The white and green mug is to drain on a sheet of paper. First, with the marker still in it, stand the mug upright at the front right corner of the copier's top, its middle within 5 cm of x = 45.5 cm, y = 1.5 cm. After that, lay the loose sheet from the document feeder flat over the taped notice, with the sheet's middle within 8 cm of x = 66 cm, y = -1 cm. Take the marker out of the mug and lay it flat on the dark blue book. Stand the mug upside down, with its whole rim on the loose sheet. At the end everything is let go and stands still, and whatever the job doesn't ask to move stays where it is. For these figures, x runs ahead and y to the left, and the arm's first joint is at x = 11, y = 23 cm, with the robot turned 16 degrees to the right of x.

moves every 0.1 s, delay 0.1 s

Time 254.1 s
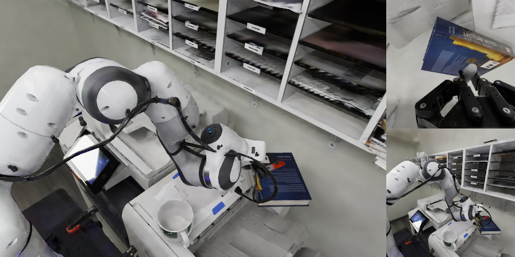C541 R567692412559576526458501591020e459574365

R538528523503499495490
R530531519503500497490
R523533516
R514529513
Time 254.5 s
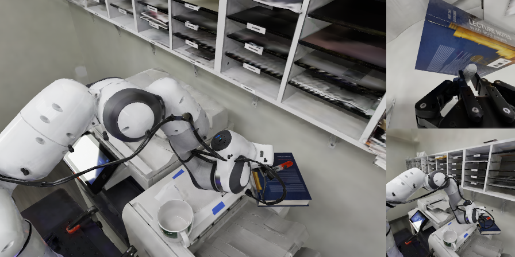C541 R577700417562573528458501591020e464586366

R509523510
R505513508
R503506507
R502501506500500500520
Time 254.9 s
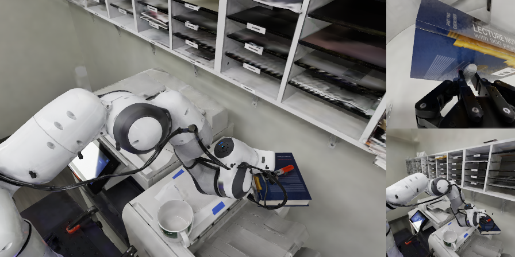C541 R579707418562573529458500591020e467594366

R501500505500500500520
R500500504500500500520
R498501503500500500512
R495496501
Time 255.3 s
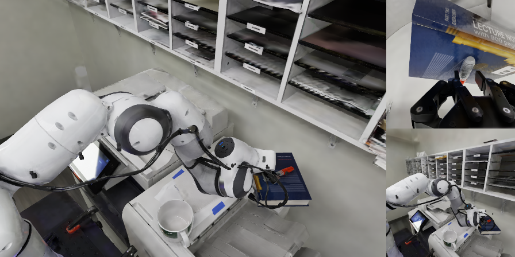C541 R580706419563572529457500591038e467595366

R492491500
R484479496
R477467492
R469457487
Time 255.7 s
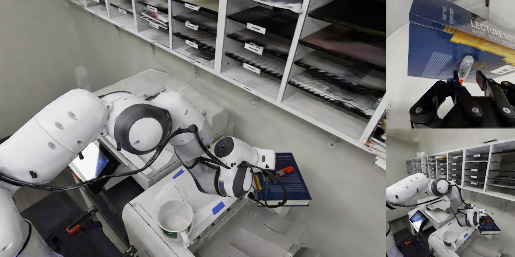C541 R580705420563572530457500590040e466593366

R464451483
R459449480
R456449478
R463463481
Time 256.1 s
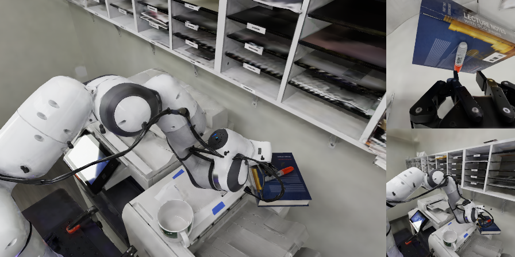C541 R574693418564571530457500590040e461583367

R470476484
R478487488
R484493490
R488494492
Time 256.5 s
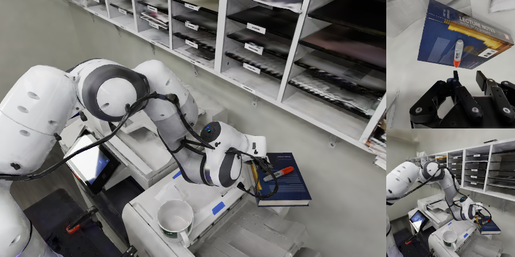C541 R569687415563572530458499591040e457574367

R490494494
R492493495
R494495497
R497496498
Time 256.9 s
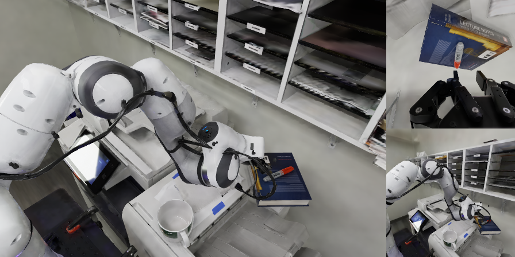C541 R567686414563572529458500591040e456572367

R499499499
hold
R502501500
R502501501
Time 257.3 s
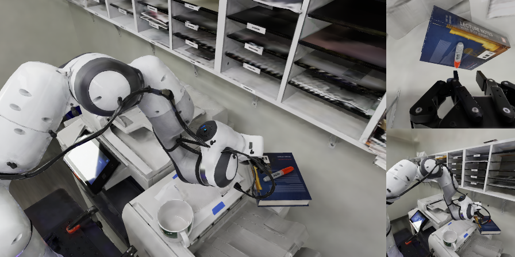C541 R566685413562572529457500591040e455571366

R502501501
R502501501
R502501501
R502501501
R502501501
R502501501
R502501501
R502501501
R502501501
R502501501
R502502501
R501502501
R501502501
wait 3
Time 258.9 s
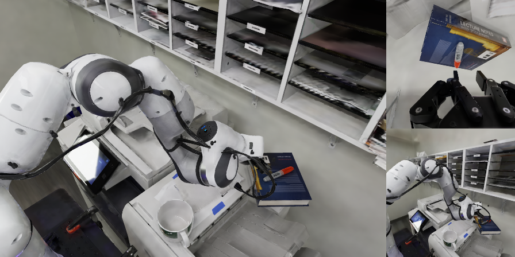C541 R566685413563572529457500590040e455571366

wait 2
R494498491501504507500
R488496483503508513500
R482494475504511520500
R478487470504513522500
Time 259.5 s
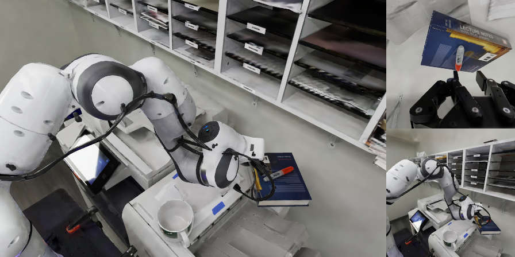C541 R566688412559576528461497592040e457570362

R475481467504513523505
R470480466504513523505
R466483467503513524505
R465486467502511523500
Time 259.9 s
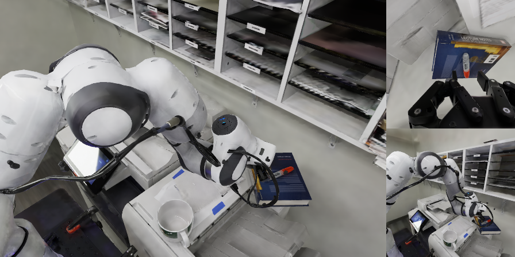C541 R563685403545586525477484596045e462562343

R465488468502511523500
R464490469502511523500
R465491469502511524500
R465490469502512523500
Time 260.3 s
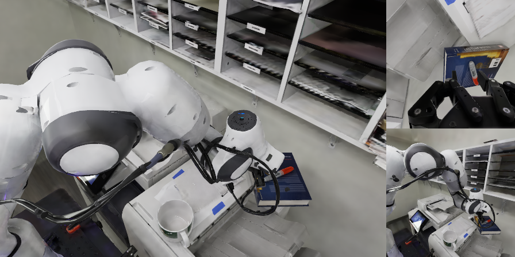C541 R557682395527593524495476597045e462556328

R467489468502512523500
R467489468502512523500
R468489468502511523506
R470488469502512523506
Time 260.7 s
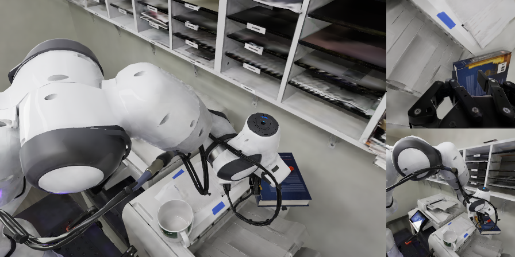C541 R550681386508596526514473595046e460554320

R472487469503512523506
R473486470503512523500
R474486470503512523500
R474486471503512522500
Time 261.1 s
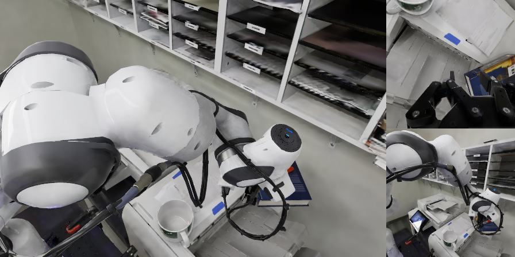C541 R543679378490595530532474591053e459553315

R475486472503512523500
R475486472503513523500
R476487472502514524500
R477488472502514524500
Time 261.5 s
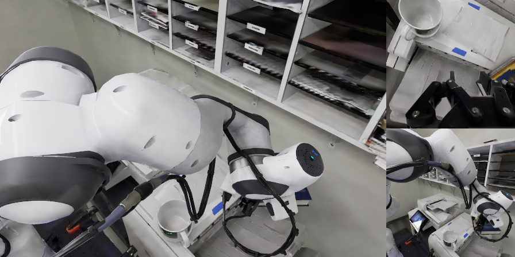C541 R537676369474589537547479586053e459553310

R477492472503514524506
R477494473504514524506
R476499474505514525507
R475502475507513525500
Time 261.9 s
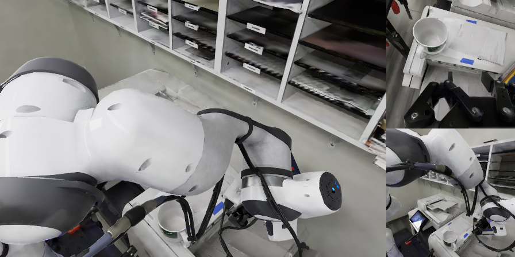C541 R530674361460580545561487578059e459555305

R474506477509512524500
R473510479511512524500
R472514482513511523506
R472518484514509522506
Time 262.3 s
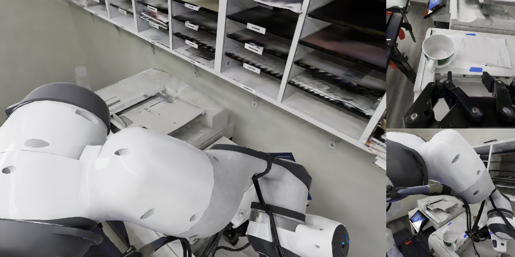C541 R523677355450564558572493569062e462560298

R472521486516508520507
R472523487518507518500
R471524488520507518506
R471524487520507517500
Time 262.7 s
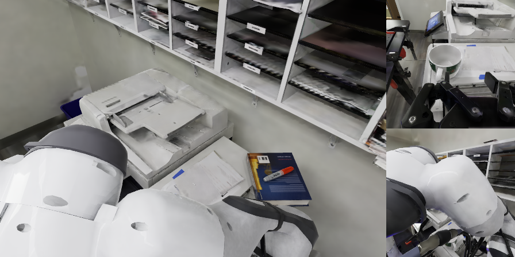C541 R515684351446544572579496562070e466570289

R474522488519506516506
R477519489517505515500
R481515490514504513500
R488508493510502510500
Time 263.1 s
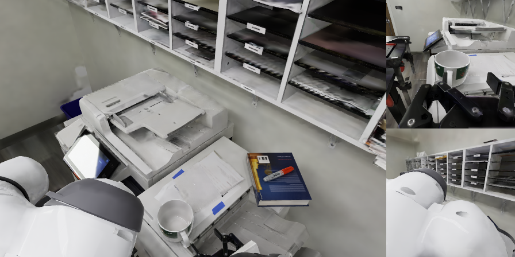C541 R507692348447522582583496555077e468583280

R490505493508501508500
R491502493506500507500
R490502493505500507500
R489502492505500507500
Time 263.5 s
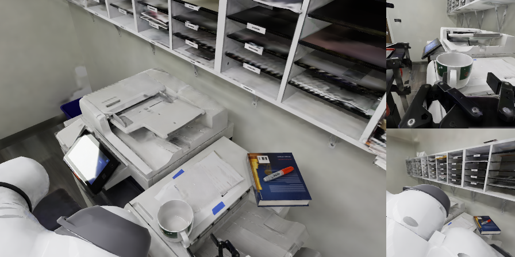C541 R505695347449511585585497552077e469592277

R489502492505500507500
R489503492505500507500
R489503492505500507500
R490502492504500506500
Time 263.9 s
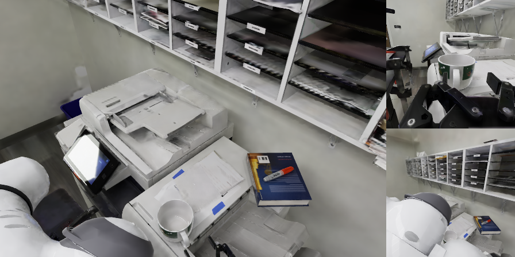C541 R503697347450505586586498551077e469596275

R492500493503499505500
R494497494501499504500
R495496494500498503500
R495495494500498503500
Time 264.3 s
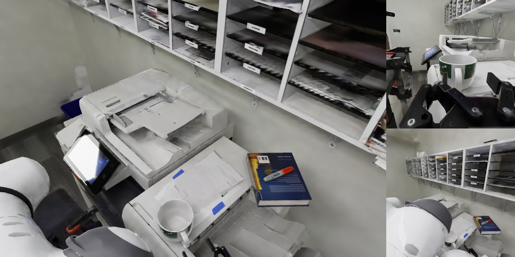C541 R502698346451501587587498549077e469599274

R494495494500498503500
R494496495499498503500
R496498497499499502500
R497499498
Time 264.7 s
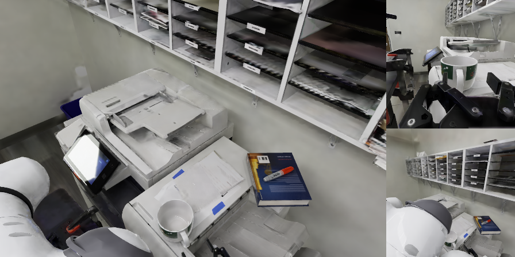C541 R501697345450499587587498550077e468599274

R498499499
hold
hold
hold
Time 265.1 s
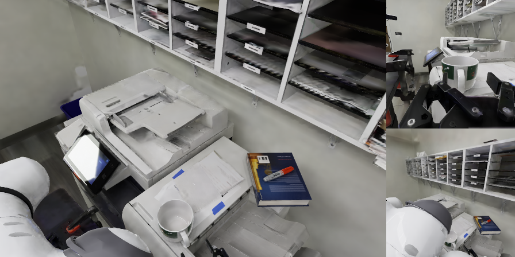C541 R501697345450499587587499550077e468599274

hold
hold
R498500501
R498500501
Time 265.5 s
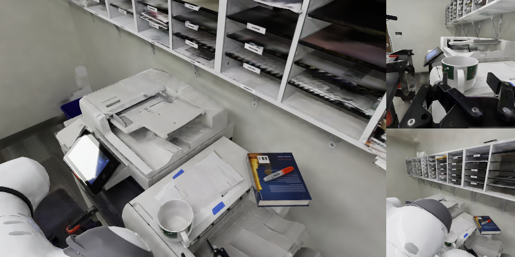C541 R501697345450500586586500550077e469599274

hold
hold
hold
hold
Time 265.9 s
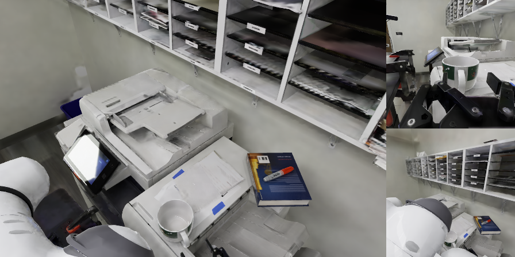C541 R501697345449500586586500551077e469599274

hold
R497504506503500502500
R494507512506500503500
R491510518509500505500
R491514522511501506500
R492515523512501506500
R495515523513502505500
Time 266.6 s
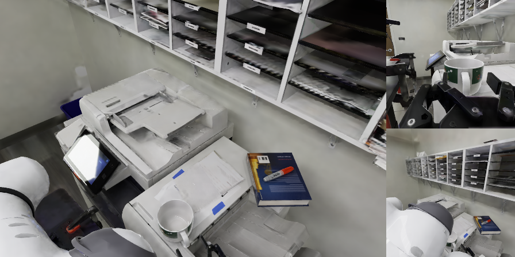C541 R496699349448493585585502552077e469602275

R497514521513502504500
R499512521512503504500
R501510518510503502500
R502508515507503501500
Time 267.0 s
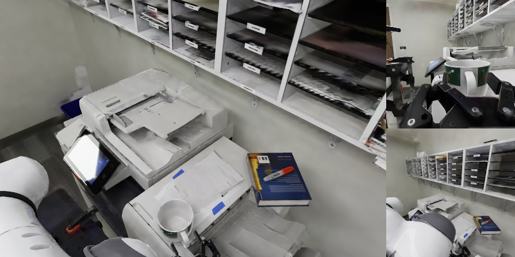C541 R492702355449483584585503552077e471610276

R504505511506502499500
R506502509505502499500
R507501507504502498500
R508501506504502498500
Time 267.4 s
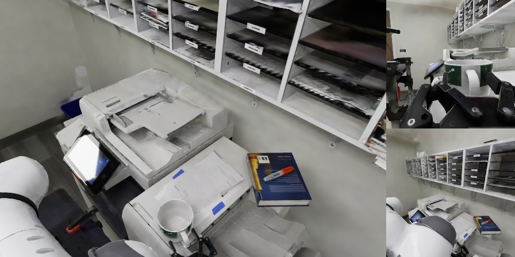C541 R491703357449480584585503552077e471613276

R508501505504503498460
R508502505504503499460
R508502505504503499460
R507502504504502499460
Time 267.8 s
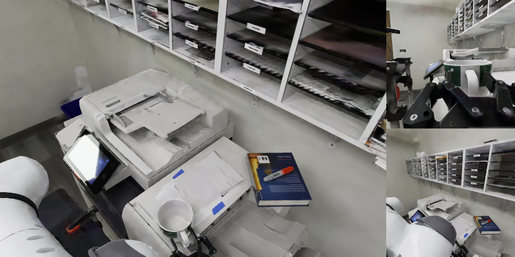C541 R491703358449480584585503552059e471613277

R505502504503502499460
R503501503503501499460
R501501502502501500466
R501500501501500500475
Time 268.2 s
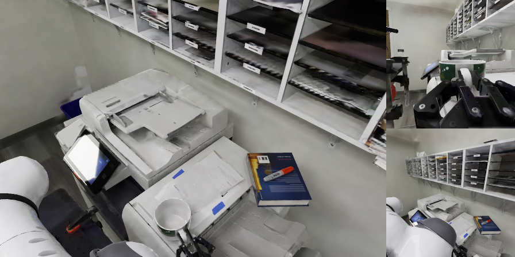C541 R492703359450478584586500551021e471615277

R501500500500500500483
R502499499499500500483
R501499499499500500483
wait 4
R501496499
R501493499
R500485499
R500477499
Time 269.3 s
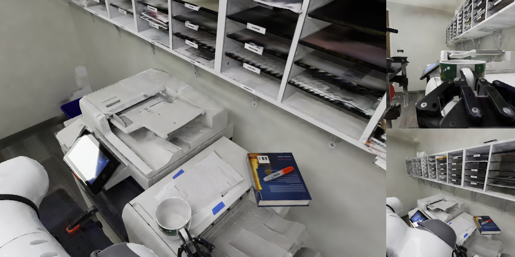C541 R493703359451478584586499550017e471615277

R500466502
R499455505
R501448511
R503445516
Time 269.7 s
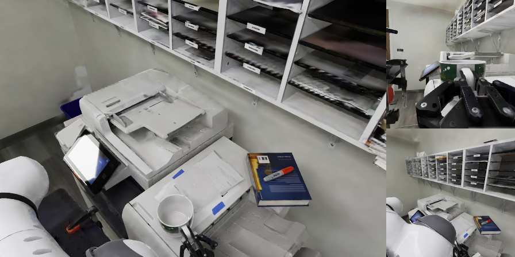C541 R495698359450479584586498551017e471611276

R500457514
R496471509
R493482504
R493488502500501503490
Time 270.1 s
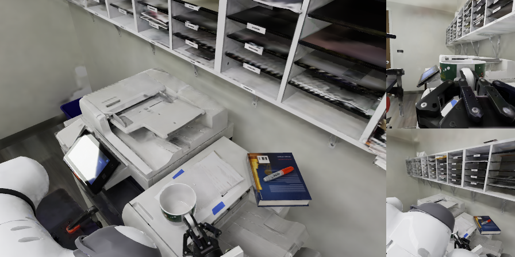C541 R497688363449479584586498551017e471603277

R494490502500501503490
R495490501501501503490
R496491500
R497493499
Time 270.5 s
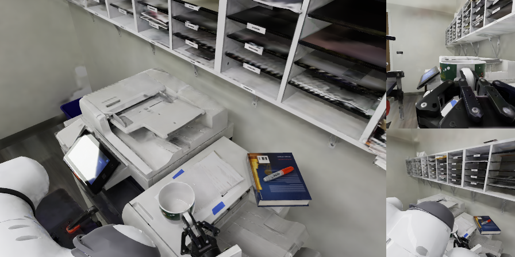C541 R496687363450478584586499551017e471602276

R498495499
R499497499
hold
hold
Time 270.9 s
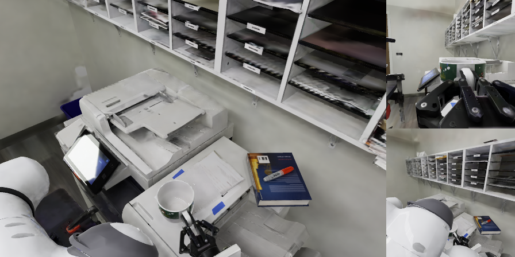C541 R495685363451478584586500550017e470600276

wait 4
R507501514501499494490
R514502527501499488490
R517502533501498486490
R522503540502498482490
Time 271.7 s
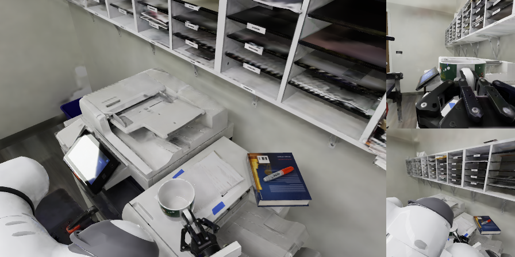C541 R496685366450480584586497551017e471600278

R524504543502498480490
R523504537502499481490
R524505537503499481490
R525505538503499480490
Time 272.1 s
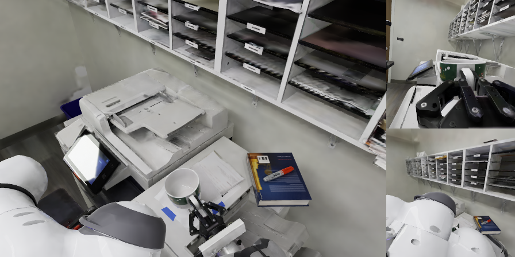C541 R501685378445487582583483553017e474599284

R524505534503500482490
R526506536503499481490
R527506538504499480490
R525507534503499481490
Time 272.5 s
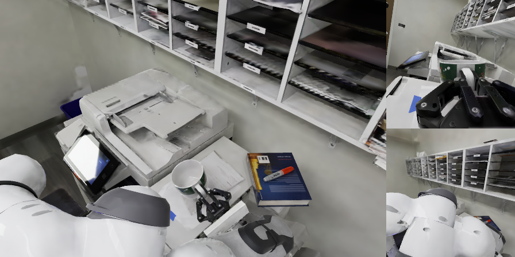C541 R506685389442495581578469554017e477599291

R526507537503499480490
R527508538504499480490
R526508534504499481490
R520509522512498473490
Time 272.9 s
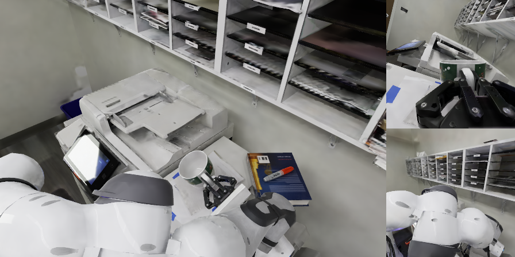C541 R512684400441503580571456554017e479599297

R515509510521498465490
R512509501531498453490
R511508497539498446490
R511506497544497440490
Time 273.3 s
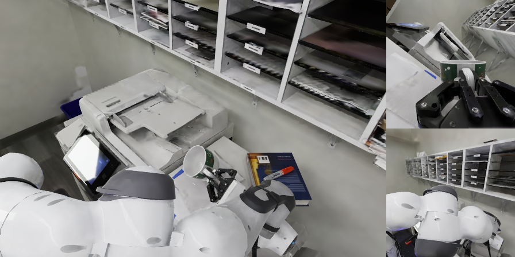C541 R513685405439508579548425545017e480601300

R512504497547497438490
R512504499548497436490
R513503500549498435490
R514503500549498435490
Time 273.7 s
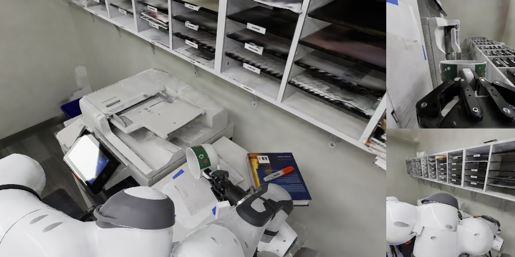C541 R512686404438508578493400504017e479607294

R514502500549498436490
R515502500545499441490e493528485
R516502500541500446490e494524489
R516514500531500456490
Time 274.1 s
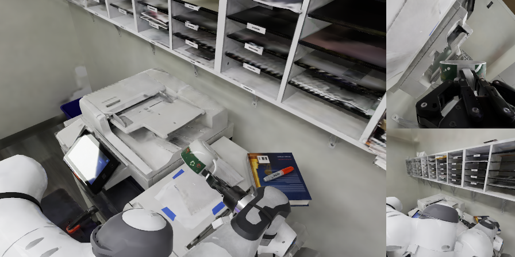C541 R512686404438507578442429460017e478613289

R516524500522500463490
R516533500516500469490
R516537501513500472490e503517510
R516539502512500473490e504514513
